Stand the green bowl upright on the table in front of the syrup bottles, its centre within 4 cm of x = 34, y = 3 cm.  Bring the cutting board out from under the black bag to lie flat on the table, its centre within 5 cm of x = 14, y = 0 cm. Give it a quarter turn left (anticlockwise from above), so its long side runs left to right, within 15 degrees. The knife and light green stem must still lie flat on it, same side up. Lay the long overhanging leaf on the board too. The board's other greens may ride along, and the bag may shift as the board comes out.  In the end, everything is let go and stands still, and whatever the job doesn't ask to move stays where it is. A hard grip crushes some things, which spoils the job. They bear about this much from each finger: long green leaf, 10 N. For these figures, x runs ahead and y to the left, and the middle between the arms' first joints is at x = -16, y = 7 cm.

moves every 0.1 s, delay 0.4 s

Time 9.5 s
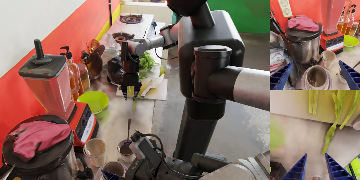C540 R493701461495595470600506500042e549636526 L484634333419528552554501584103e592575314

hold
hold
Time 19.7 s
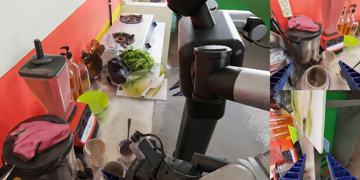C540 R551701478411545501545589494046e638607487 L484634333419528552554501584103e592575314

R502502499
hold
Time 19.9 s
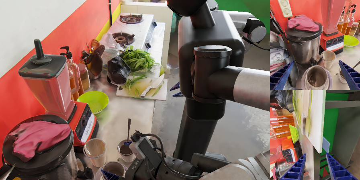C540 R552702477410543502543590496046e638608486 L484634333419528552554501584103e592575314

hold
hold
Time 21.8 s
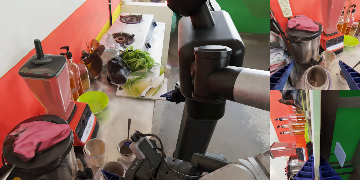C540 R535708477400508503508600500011e623638483 L484634333419528552554501584103e592575314

R512491468500496500493
R510492465500495501493e503496497
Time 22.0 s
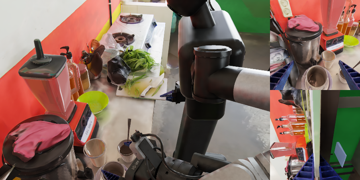C540 R535707477400508503508600500010e624637483 L484634333419528552554501584103e592575314

R506493479499497502493e501498502
R502494486499491502493
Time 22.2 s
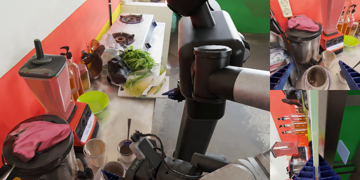C540 R539703474400509503509600499008e627633482 L484634333419528552554501584103e592575314

R500495487500485502493
R499495490500482502493
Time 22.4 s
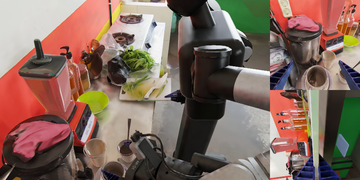C540 R541702467401510500510599500008e628631481 L484634333419528552554501584103e592575314

R498495495500482502493
R498495499500482502493
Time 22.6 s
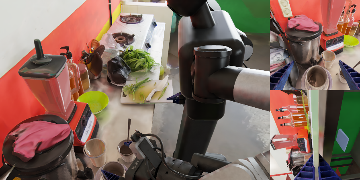C540 R543701463401510496510599499008e629631482 L484634333419528552554501584103e592575314

R498494498500482502493
R498495498500482502493
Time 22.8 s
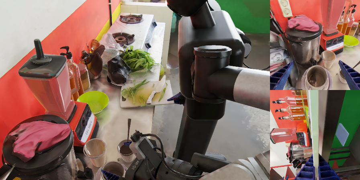C540 R544702460402510484511599500008e628631488 L484634333419528552554501584103e592575314

R498495497500482502493
R497495498500481502493
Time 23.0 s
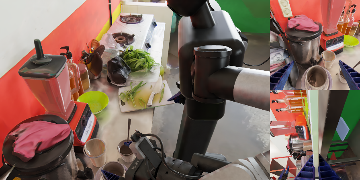C540 R544702460405511471511599502008e626631496 L484634333419528552554501584103e592575314

R496495498499481502493
R495495499499482502493
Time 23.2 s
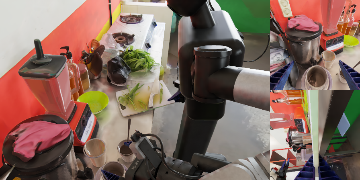C540 R544701460410511459510599503008e623630503 L484634333419528552554501584103e592575314

R495495499499482502493
R496495499499482502493
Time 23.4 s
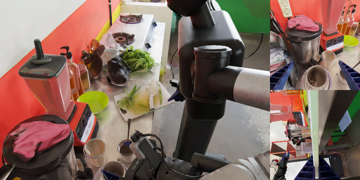C540 R544701460416511447510599505008e619630510 L484634333419528552554501584103e592575314

R497495497499482502493
R499495498500482501493
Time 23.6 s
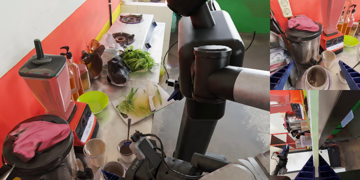C540 R544701460426511434509599506008e612631518 L484634333419528552554501584103e592575314

R501495499501482501493
R496496505504483499504
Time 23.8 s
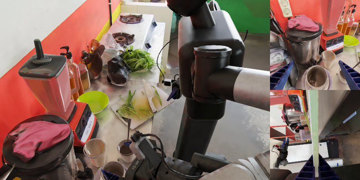C540 R543701460433511427508599507008e608631521 L484634333419528552554501584103e592575314

R492498510507485496500
R486501515511487495505
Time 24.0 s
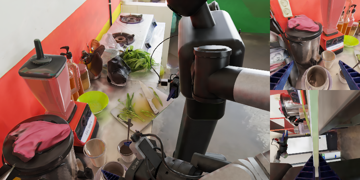C540 R543701459443511418507599508008e602632525 L484634333419528552554501584103e592575314

R485503516512487494500
R480504518513487495506
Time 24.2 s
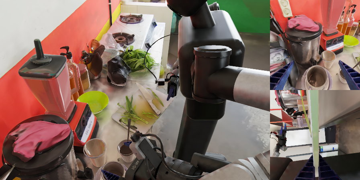C540 R543701460454512412507599510008e596631529 L484634333419528552554501584103e592575314

R478506520514488496500
R477506519512488497506
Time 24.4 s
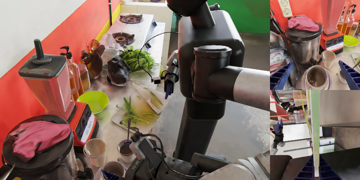C540 R541700462464519409509598517010e590627534 L484634333419528552554501584103e592575314

R478506517510489499500
R481505515508492499490
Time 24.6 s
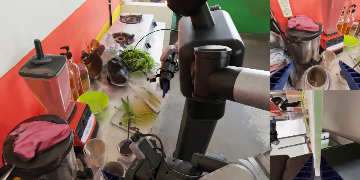C540 R536701466476531408512595528015e582623538 L484634333419528552554501584103e592575314

R485505513507494499494e477495502
R488505511505495500493e480497500
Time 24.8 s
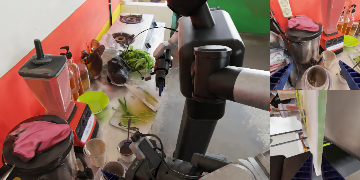C540 R533701469483537409512593535018e577621540 L484634333419528552554501584103e592575314

R490505510504496500492
R492504507504496500490
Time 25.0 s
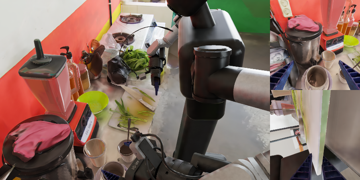C540 R528702472490542410510590541020e571620541 L484634333419528552554501584103e592575314

R493504506503497500490
R495504505502498500490
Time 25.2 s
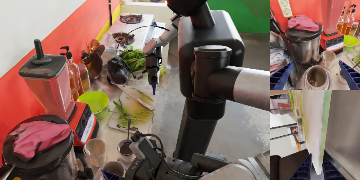C540 R526703473494546411509589545022e567620541 L484634333419528552554501584103e592575314

R496504506503498499490
R495504506503498500490
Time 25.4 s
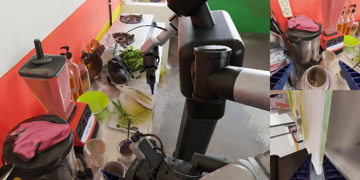C540 R524703475497547412508588547022e564620541 L484634333419528552554501584103e592575314

R495503505502498500490
R496503505
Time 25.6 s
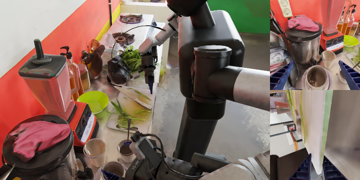C540 R522703475498548412507587548023e562620540 L484634333419528552554501584103e592575314

R498503504
R499503503
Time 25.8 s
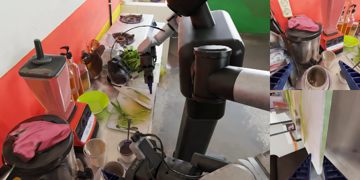C540 R522703476500549413507587549023e561620540 L484634333419528552554501584103e592575314

R499503503
R499503503
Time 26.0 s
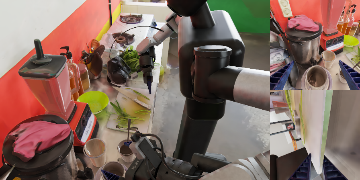C540 R521704476501550413506587550023e560620540 L484634333419528552554501584103e592575314

R499503503
R500502503
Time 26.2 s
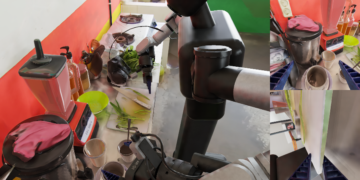C540 R520704476501550413506587550023e559621540 L484634333419528552554501584103e592575314

R500502503
R500502502
R500501502
hold
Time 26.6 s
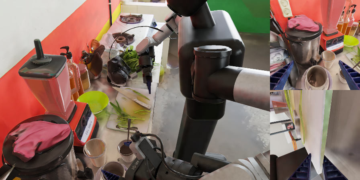C540 R520704477501550413506586550024e559621540 L484634333419528552554501584103e592575314

hold
hold
hold
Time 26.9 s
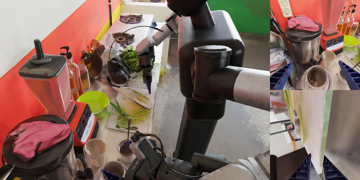C540 R520704477501550414506586550024e559621540 L484634333419528552554501584103e592575314

R500500500501499500514
R500500500501499500509
R500496496
R500497495
R500497496
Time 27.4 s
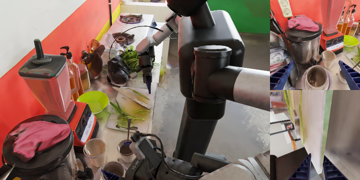C540 R520705478501552414506585552026e559620540 L484634333419528552554501584103e592575314

R500498497
R501499505
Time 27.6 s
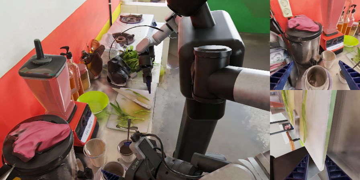C540 R520705478501553415506585553033e559620540 L484634333419528552554501584103e592575314

R502500512
R502501517
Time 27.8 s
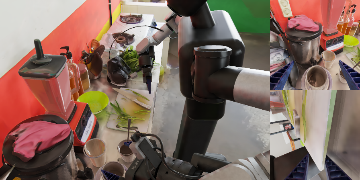C540 R520705478502552415506585552033e559620540 L484634333419528552554501584103e592575314

R502501517
R503501517
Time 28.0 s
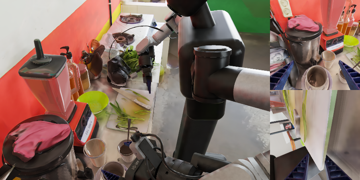C540 R521705478502552414506585552033e559620540 L484634333419528552554501584103e592575314

R503501518
R504496517501501500506
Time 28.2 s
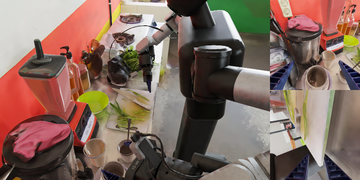C540 R521704480502551414505586551033e559620540 L484634333419528552554501584103e592575314

R505492515501501500506
R508478511500500500522
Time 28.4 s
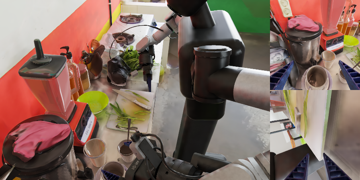C540 R521704483502551414505586551033e559620540 L484634333419528552554501584103e592575314

R510467508500500500519
R510466508501500500523e509463512
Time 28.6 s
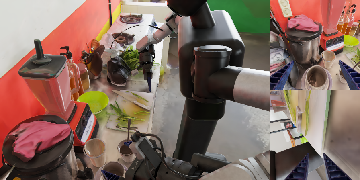C540 R522704487502551414505586551034e559620540 L484634333419528552554501584103e592575314

R509471506501500499515e507466509
R507486504501499499508
